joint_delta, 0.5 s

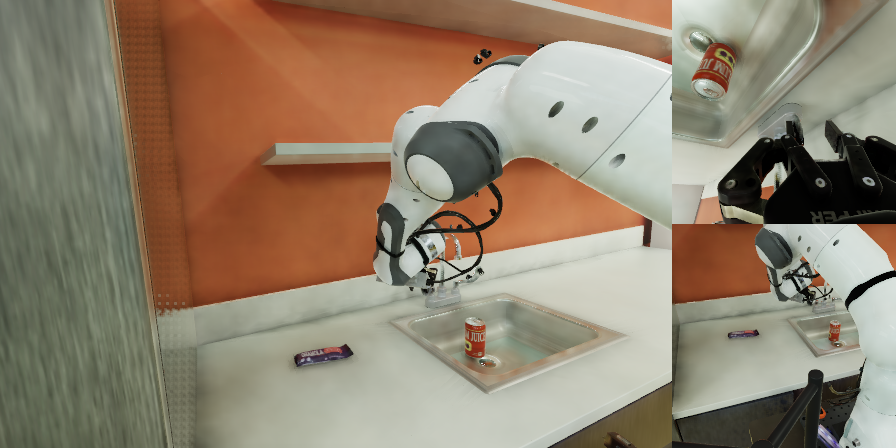R joints 34 56 -45 -99 8 162 55, 754 -132 193, 34 -49 -80, 80 59 -2, 40. Camera -57 449 541, 92 -36 -14, -37 -93 -5

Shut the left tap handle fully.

R483549502587507469524499
